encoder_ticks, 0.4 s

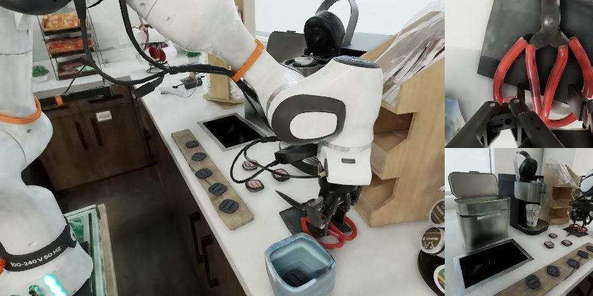R joints -24 23 2 -114 0 138 60, 563 -235 24, 0 0 -100, 99 12 0, 47. Camera 206 -551 478, 32 81 -49, 91 -42 -9
1769,2314,2068,753,2049,3619,2729,47

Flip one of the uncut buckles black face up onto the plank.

1823,2219,2057,696,1961,3596,2859,84
